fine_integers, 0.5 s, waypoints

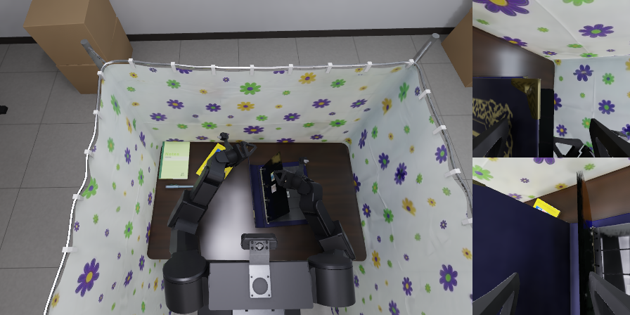R 405 -128 234, 58 55 -60, 9 -77 -63, 60. L 492 3 287, 46 -76 -45, 4 -49 87, 71. Camera 26 51 1289, 40 1 -92, -1 -100 -1
40466,-12840,23416,-23302,1606,-7979,6029,49192,327,28676,20484,3311,4751,7137

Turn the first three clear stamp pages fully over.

41158,-20976,17159,-23410,1906,-7932,6510,49148,362,28635,20496,3228,4622,7131
